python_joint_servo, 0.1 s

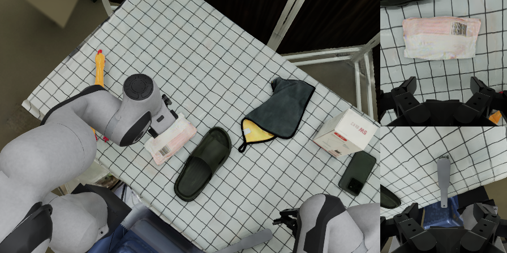R joints 17 -5 -25 -141 10 106 -28, 335 -252 177, -46 26 -85, -49 -87 0, 85. L joints 14 -10 -12 -161 -4 152 59, 372 267 108, 0 0 -100, -99 14 0, 85. Camera 243 7 1237, 16 13 -98, 64 -77 0
right.servo_j([0.300, -0.088, -0.438, -2.458, 0.170, 1.848, -0.485])
right.gripper.move(0.085)
left.servo_j([0.241, -0.172, -0.214, -2.815, -0.073, 2.644, 1.022])
left.gripper.move(0.085)

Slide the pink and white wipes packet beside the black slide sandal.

left.servo_j([0.236, -0.258, -0.198, -2.797, -0.091, 2.538, 1.047])
